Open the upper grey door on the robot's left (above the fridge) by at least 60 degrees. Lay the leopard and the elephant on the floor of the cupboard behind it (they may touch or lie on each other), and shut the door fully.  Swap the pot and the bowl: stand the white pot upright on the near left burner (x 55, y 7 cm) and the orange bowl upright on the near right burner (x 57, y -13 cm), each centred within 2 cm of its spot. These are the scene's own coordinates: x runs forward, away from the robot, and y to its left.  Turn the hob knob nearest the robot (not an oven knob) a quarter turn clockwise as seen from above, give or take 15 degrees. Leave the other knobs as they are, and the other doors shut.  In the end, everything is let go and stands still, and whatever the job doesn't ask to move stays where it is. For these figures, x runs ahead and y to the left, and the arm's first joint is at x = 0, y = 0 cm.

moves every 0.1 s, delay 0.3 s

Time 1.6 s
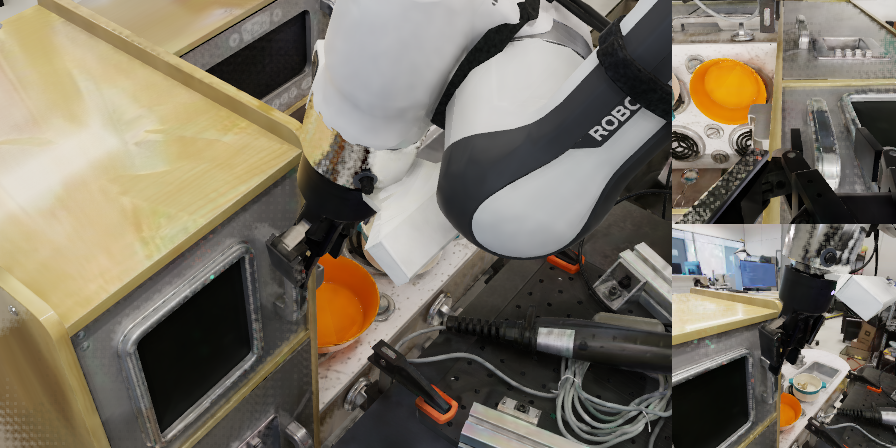C545 R497641377480597517437501423044e593505342

R491508504
R491507503
R492505502
R493502501
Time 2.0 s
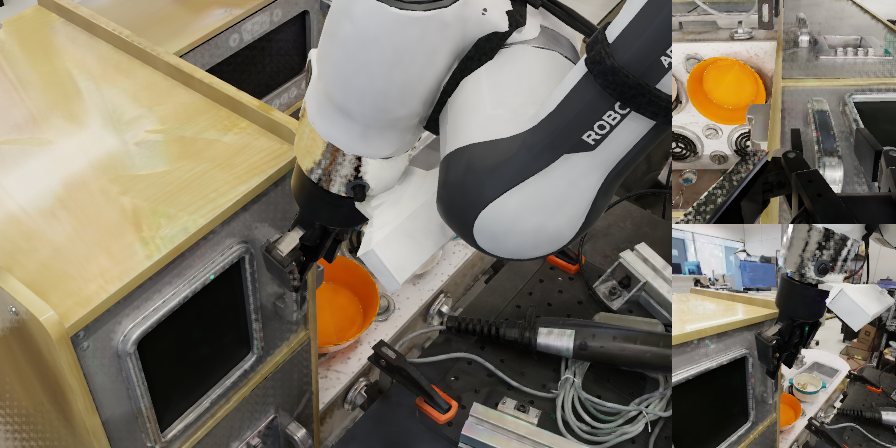C545 R495644378480596517437501423044e590506345

R494500501501501502460
R495499501501501502460
R495498501501501501460
R496499501500500501469
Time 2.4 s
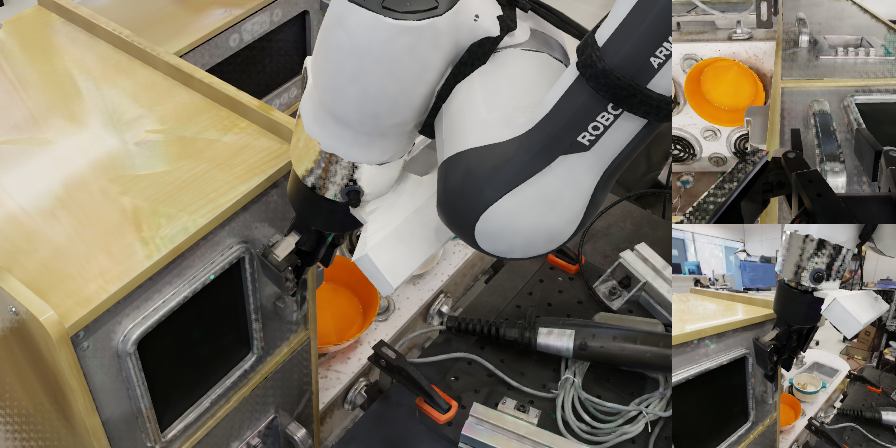C545 R495646378480597517436500423043e588506347

R497499502500500501478
R497499502500500501479
R497499502500500501479
R497499502500500501479
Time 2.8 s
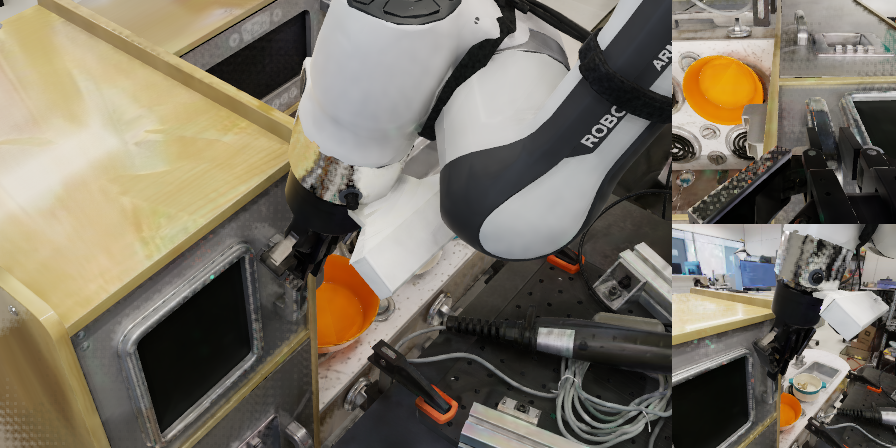C545 R494645378480596517436500423021e588506347

R497499502
R497499502
R497499502
R497499502
R497499502
R497499502
R497499502
R497499502
R497499502
R497499502
R497499502
R497499502
R503499494500505501490
R510499485500509501490
R518499473500515501490
R524499462500519500490
R524499462500518500490
R523499456500519500490
R522499452501519500490
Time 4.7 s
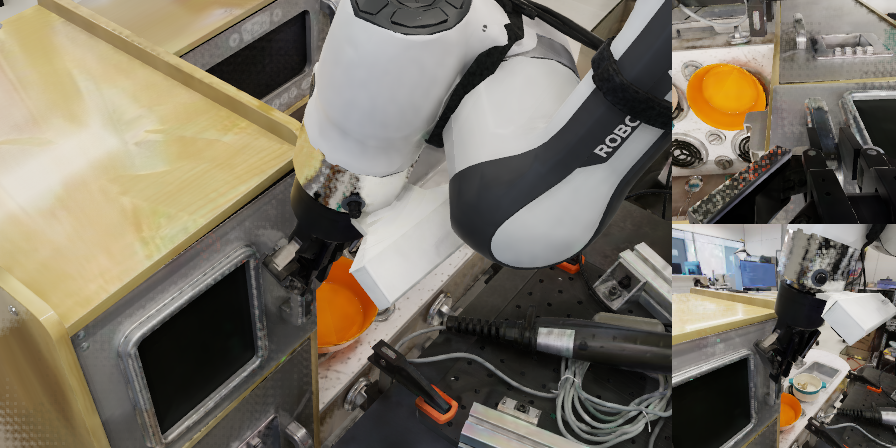C545 R496645375480596519431500428021e589506345

R518499456501516500490
R515499458501513500490
R512499461500511500490
R508499471500507500515
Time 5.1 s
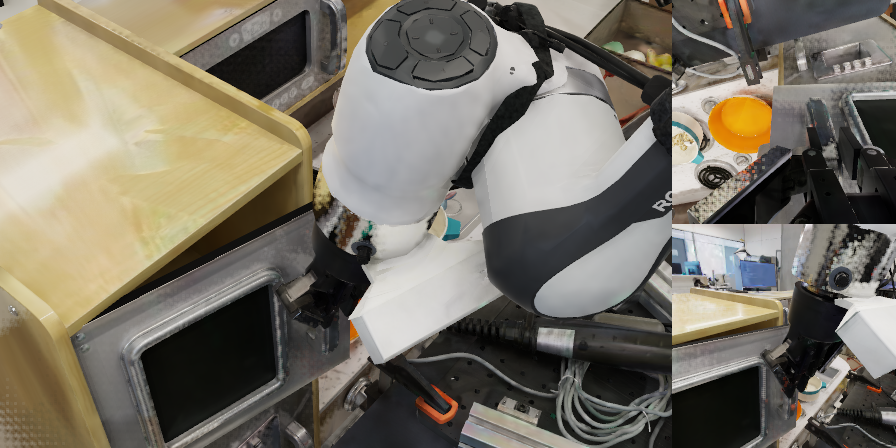C545 R502645366485596522417500444021e594506337

R505499479500503500515
R502499486500500500516
R503499493500501500508
R503499497
